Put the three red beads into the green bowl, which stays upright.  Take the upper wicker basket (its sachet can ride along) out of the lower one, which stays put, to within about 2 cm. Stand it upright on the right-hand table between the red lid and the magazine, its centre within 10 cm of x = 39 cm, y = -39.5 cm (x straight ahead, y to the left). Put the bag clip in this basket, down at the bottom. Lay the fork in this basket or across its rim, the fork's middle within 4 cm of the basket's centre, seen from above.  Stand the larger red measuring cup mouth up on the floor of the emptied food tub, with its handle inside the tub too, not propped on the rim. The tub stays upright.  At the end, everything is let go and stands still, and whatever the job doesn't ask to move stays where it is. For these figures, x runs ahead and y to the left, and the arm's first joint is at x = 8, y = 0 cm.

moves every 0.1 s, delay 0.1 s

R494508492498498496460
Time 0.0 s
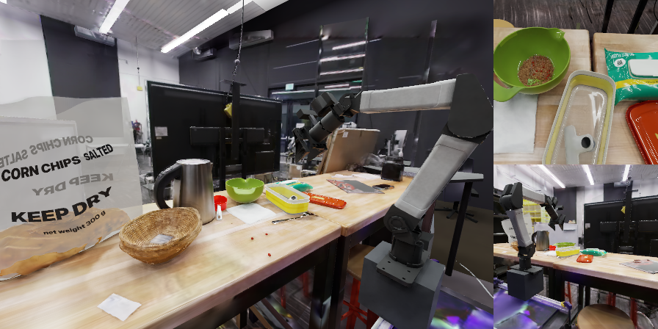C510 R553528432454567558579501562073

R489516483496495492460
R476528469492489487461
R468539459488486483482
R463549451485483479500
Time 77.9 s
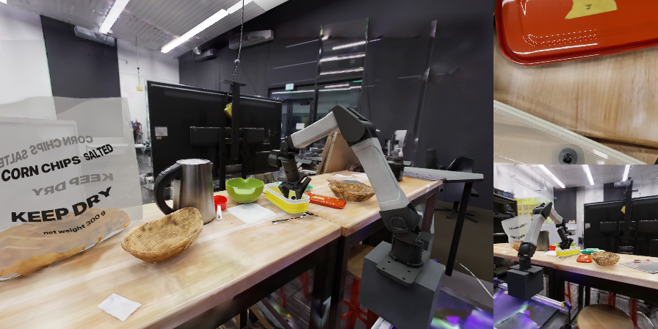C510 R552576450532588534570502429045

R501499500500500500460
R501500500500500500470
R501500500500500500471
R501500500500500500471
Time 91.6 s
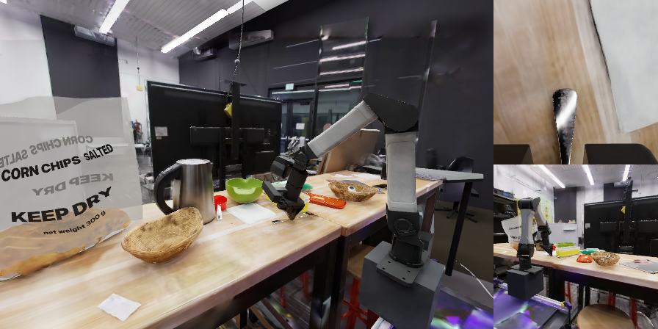C510 R544582419482596520466475591009

R500502500500500500488
R500502500500500500488
R500502501500500500492
R500502500500500500493
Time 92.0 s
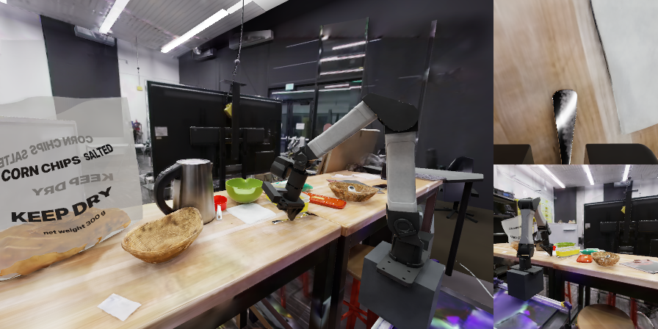C510 R544582419482596520466475591007

R500502500500500500493
hold
hold
hold
hold
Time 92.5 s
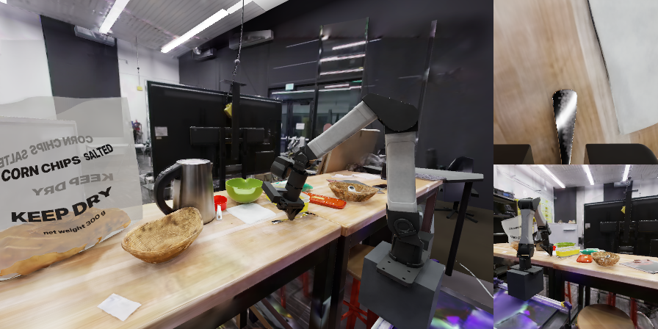C510 R544582419481596520466474590007

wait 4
R507489497498499498493
R513477495497499496493
R529461497497501496493
R543446499498504497493
R553438509500507501493
R558439517502507502493
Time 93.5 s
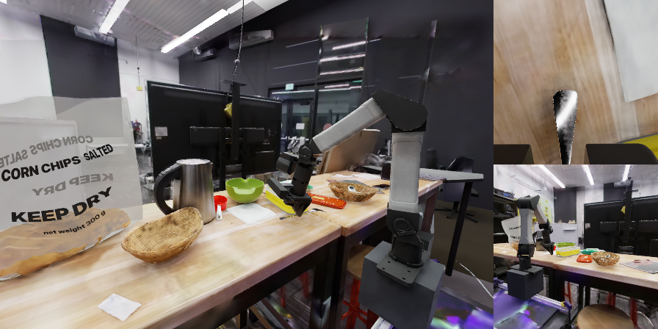C510 R555573420486597518470478593007

R560452527501507502493
R560463534501505501493
R558472541501505501493
R555476546502504501493
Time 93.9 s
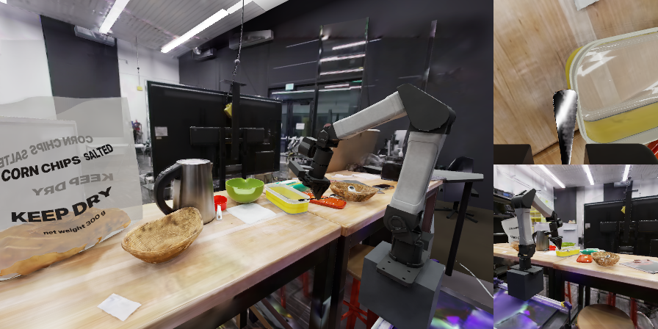C510 R577564433488597521485477596007

R552480551502504501493
R551485553501505501493
R551487552500506501493
R551487552500507500492
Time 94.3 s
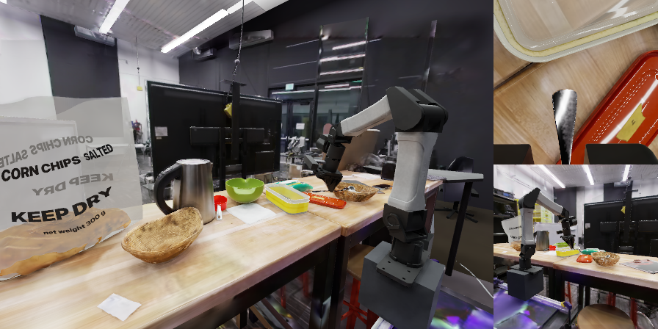C510 R596562451490597522497477597007

R551486551500507500493
R551486551500508500493
R551486550500508500493
R551486549500508500493
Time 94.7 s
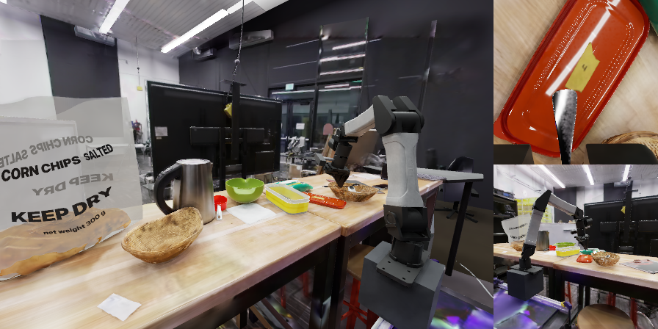C510 R615561470494597523510477597007

R544490544501508501493
R538494539502507501493
R525499527502505501493
R515503522502502500493
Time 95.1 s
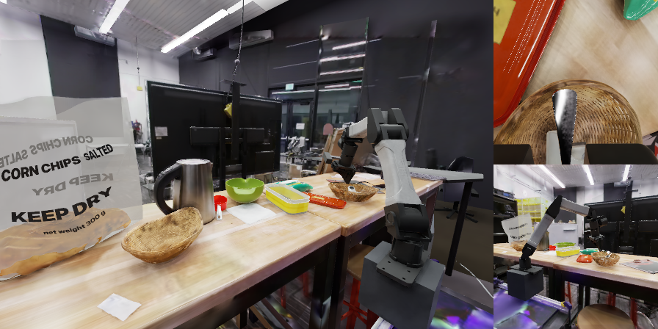C510 R631563485497596526520475595007

R505503512
R500502509
R498498504502499500493
R497498502501500501493
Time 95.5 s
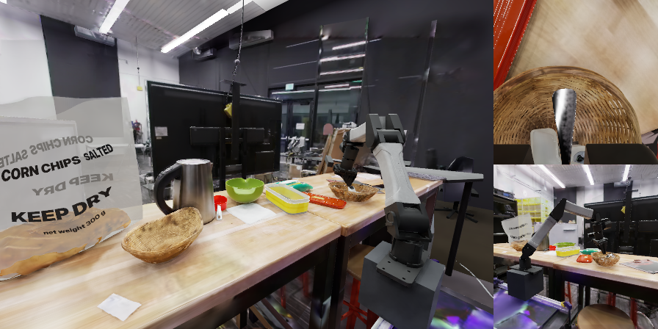C510 R633566487497597526520475595007

R497499500
R497498500
R496498500
R496498500
R495497500
R496498499
R497497499
R498498499
R498498499
R498498499
R498498499
R498498499
R498498500
